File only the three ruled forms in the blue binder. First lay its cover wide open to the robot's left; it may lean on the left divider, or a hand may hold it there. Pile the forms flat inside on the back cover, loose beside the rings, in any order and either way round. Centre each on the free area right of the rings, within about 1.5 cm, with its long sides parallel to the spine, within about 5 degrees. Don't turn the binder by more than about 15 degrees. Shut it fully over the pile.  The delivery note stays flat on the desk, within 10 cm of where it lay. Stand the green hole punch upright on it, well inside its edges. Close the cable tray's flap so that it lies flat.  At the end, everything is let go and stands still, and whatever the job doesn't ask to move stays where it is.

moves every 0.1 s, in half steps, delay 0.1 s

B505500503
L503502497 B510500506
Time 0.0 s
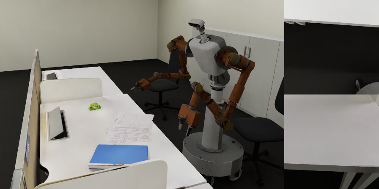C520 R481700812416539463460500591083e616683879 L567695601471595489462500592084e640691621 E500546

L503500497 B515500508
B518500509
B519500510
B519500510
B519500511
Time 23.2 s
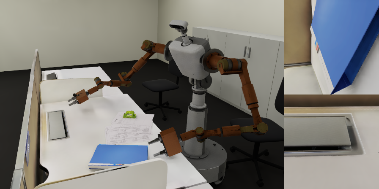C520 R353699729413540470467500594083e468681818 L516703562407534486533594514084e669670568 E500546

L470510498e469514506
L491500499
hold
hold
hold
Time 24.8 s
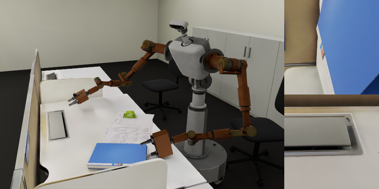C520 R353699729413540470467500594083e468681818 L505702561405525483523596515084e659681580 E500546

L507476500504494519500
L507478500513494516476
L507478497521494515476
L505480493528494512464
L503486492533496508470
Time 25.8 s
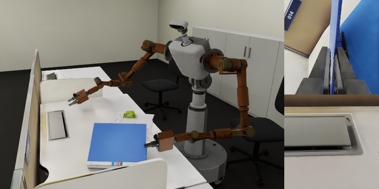C520 R353699729413540470467500594083e468681818 L508692556403516483502580560001e662684585 E500546

L498476464534500499500
L500480468530500499500
L500486471524500500500
L499488473523500499500
L500492483513500499500
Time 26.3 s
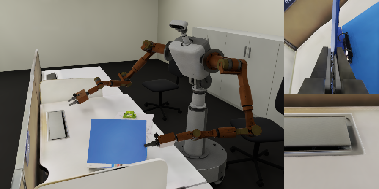C520 R353699729413540470467500594083e468681818 L507688550403520487503563578000e662675571 E500546

L500492483513500499500
L499492477520500499500
L498488472523500499500
L498492482513500499500
L499494480514500500500
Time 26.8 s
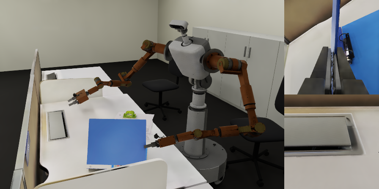C520 R353699729413540470467500594083e468681818 L507686544403523491504549587000e662667562 E500546

L500496476520500499500
L499494470522498500500
L499496480512500501500
L500496483514500500500
L500498476520500499500
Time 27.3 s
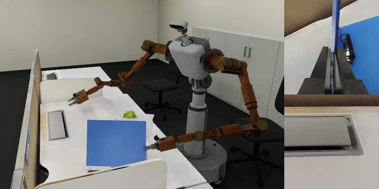C520 R353699729413540470467500594083e468681818 L507686539403525495504534594000e661660554 E500546

L499496470523500499500
L498496482513500499500
L498498482514500500500
L500500476520500499500
L500498468523500499500
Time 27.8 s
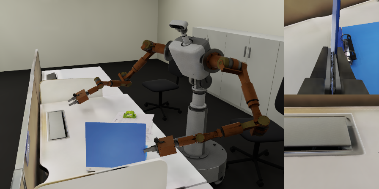C520 R353699729413540470467500594083e468681818 L507686533404526500504516599000e659651547 E500546

L499498480513500499500
L498502482514500500514
L496508478522500500508
L497506473522498500500
L495506475522496500504
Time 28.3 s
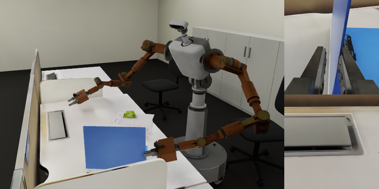C520 R353699729413540470467500594083e468681818 L506687528404526504504500600008e656643542 E500546

L495510472523492502506
L496506481518492503500
L497504483517484504500
L494504481517474507500
L495512482518470505508
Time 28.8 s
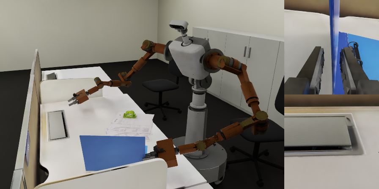C520 R353699729413540470467500594083e468681818 L505688520403522495490481598013e654650546 E500546

L497512483520470506508
L495510482520470509506
L495510482519470511500
L495510482519472511505
L495510482521472512500
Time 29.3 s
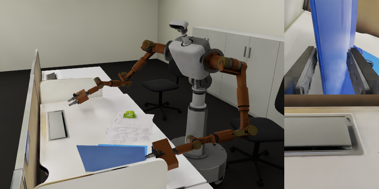C520 R353699729413540469467500594083e468681818 L504690515405518474469465588025e650675568 E500546

L495508479520472514505
L495506479520472514500
L494506481521472512506
L494506481520472514505
L501508484518476513515
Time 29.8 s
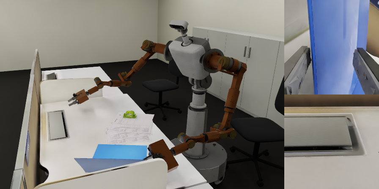C520 R353699729413540469467500594083e468681818 L504691508413514452453447570035e634691595 E500546

L509512487518482513514
L516506499510492507500
L521498512
L523496516
L522498518
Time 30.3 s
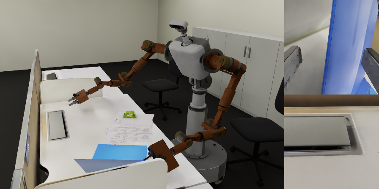C520 R353699730413540470467500594083e468681818 L507692507418513445450438560050e626695608 E500546

L514498512
L507476543498510489476
L506450579495520475476
L508442591493524471492
L511442590493526471500
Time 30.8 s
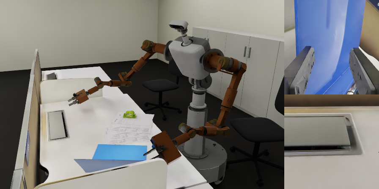C520 R353699730413540470467500594083e468681818 L509685521415522453449445566028e632695608 E500546

L505466552496514485500
L502490511
hold
hold
hold
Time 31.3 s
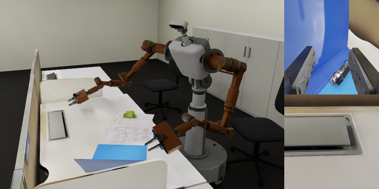C520 R353699730413540470467500594083e468681818 L510678530413528460451451572027e636694602 E500546

L488476538497512486500
L477450576495522475500
L484458547496514485500
L495488511
hold
hold
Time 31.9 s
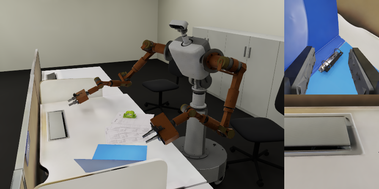C520 R353699730413540470467500594083e468681818 L507673540413538468453458578027e631692597 E500546

L481520524502504494500e487500505
L429572592508520478500e446500519
L376622687513540460500e395496532
L354642769510556444500e355484548
L412578675504536466500e404486533
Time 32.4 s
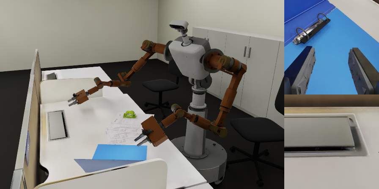C520 R353699728414540469466500594083e467681817 L488697574423564491462466586027e617690602 E500546

L429562692496544463500e396474540
L439586769485566441500e353452559
L458560792476574437500e337434574
L492526718467564446500e362428569
L509504645468550458500e396436559
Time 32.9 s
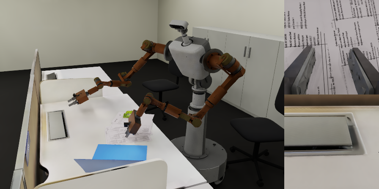C520 R353699729414540470467499594083e468681818 L478713628458590510497488599027e587681614 E500546

L508494576480528476500e439458535
L501494527491510492500e476482513
L498496503
hold
hold
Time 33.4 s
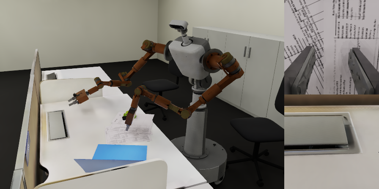C520 R353699731413540470467499595083e468681819 L478713644474596504515500599027e574673621 E500546

hold
L505508493502498501500
L511516488
L508524491
L502526497e505500472
L500514500500498500473e501496474
L501504496498498499473
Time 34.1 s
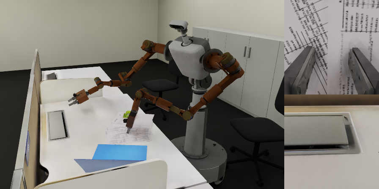C520 R353699731413540470467499594083e468681819 L479717642473596504514499599008e576674619 E500546

L501502498500500500492
L500500500500500500492
L500500500500500500492
L498480482
L496460463
